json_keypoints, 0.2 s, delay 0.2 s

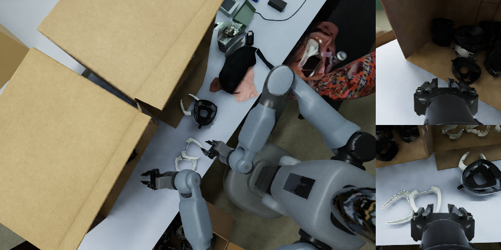R 454 6 63, 52 0 -85, -19 -97 -11, 39. L 653 284 148, 64 37 -67, 50 -87 0, 27. Camera 509 59 1258, 6 -9 -99, -89 -45 -1
{"right": {"points": [391.6, 6.1, 164.9, 459.9, 34.5, 65.9, 448.6, -23.2, 59.2]}, "left": {"points": [575.4, 239.3, 228.0, 664.2, 263.2, 147.5, 640.8, 304.1, 147.6]}}

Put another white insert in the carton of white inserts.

{"right": {"points": [399.9, 6.7, 156.9, 468.8, 35.6, 58.3, 457.4, -22.5, 51.4]}, "left": {"points": [575.3, 239.5, 228.1, 664.2, 263.2, 147.4, 640.6, 304.5, 147.6]}}
